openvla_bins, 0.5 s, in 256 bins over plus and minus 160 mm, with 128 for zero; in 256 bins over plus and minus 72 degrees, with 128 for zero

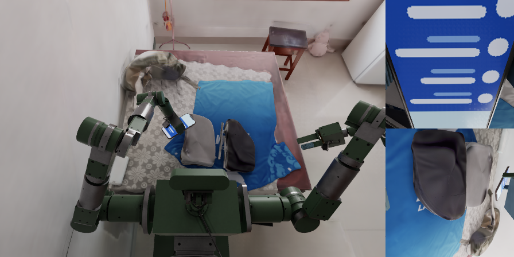R 485 68 933, -80 32 50, -59 -36 -72, 82. L -82 -11 1060, 14 37 92, -57 -72 38, 78. Camera 1073, 2 -48 -88

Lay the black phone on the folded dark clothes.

128 128 128 128 128 128 244 228 164 103 128 137 144 109
